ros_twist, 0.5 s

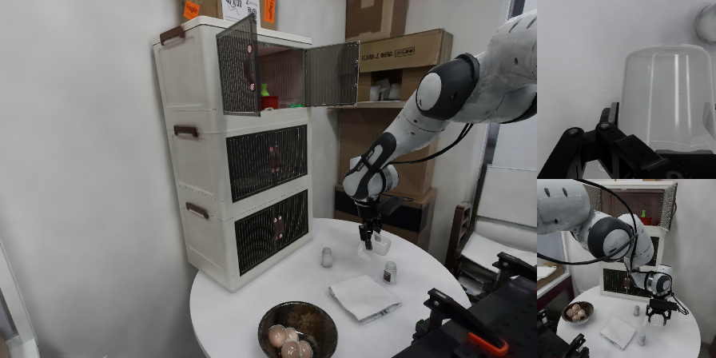R 617 -254 71, -19 -8 -98, -32 95 -1, 76. Camera 22 472 612, 86 -43 -29, -46 -88 -5

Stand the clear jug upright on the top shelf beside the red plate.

twist: {linear: {x: -0.002, y: 0.000, z: 0.000}, angular: {x: 0.00, y: 0.01, z: 0.00}}
gripper: {position: 0.036}
